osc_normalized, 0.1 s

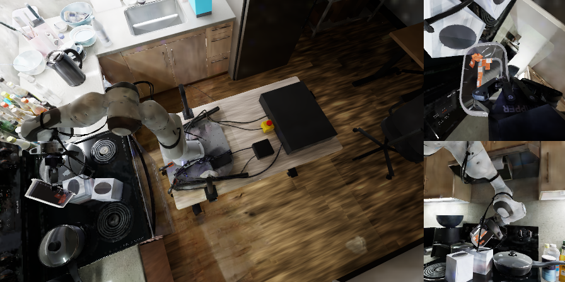R 609 65 276, 25 90 -35, -56 43 70, 8. Camera -43 474 1254, -13 -36 -93, -94 35 0

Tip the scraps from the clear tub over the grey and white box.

[-0.010, -0.015, -0.002, 0.026, -0.018, 0.000, 0.99]
